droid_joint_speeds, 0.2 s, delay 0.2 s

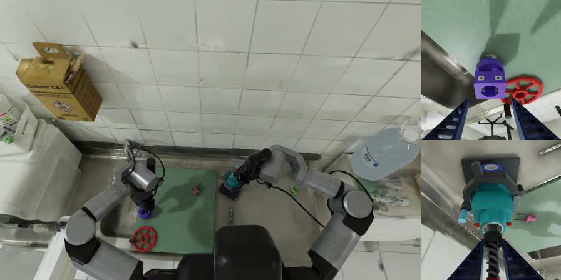R joints -98 -67 68 -105 -100 69 98, 422 -65 193, 19 29 -94, -83 55 0, 26. L joints -104 88 -100 -106 104 88 91, 294 368 110, -20 17 -96, -63 -78 -1, 59. Camera 58 50 1170, 48 0 -88, -2 -100 -1

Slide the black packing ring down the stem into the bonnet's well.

[0.05, 0.01, 0.03, -0.03, 0.05, -0.05, 0.01, 1.00, 0.00, 0.00, 0.00, 0.00, 0.00, 0.00, 0.00, 0.43]
